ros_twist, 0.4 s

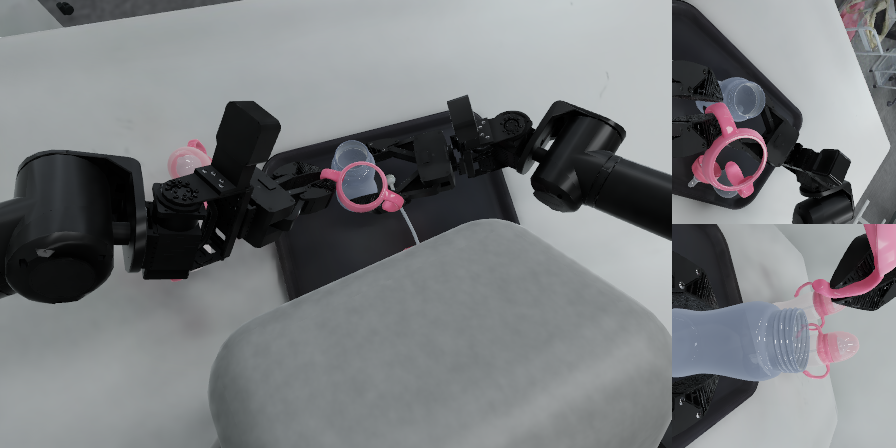R 341 -32 70, 0 94 -33, 98 -7 -18, 59. L 320 9 199, 31 -64 -71, -77 -60 21, 10. Camera 148 25 826, 17 -3 -98, -17 -99 0

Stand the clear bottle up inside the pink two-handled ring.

right_twist: {linear: {x: 0.006, y: 0.002, z: -0.013}, angular: {x: 0.13, y: -0.37, z: 0.13}}
right_gripper: {position: 0.018}
left_twist: {linear: {x: 0.032, y: 0.000, z: 0.001}, angular: {x: 0.00, y: 0.00, z: 0.00}}
left_gripper: {position: 0.000}
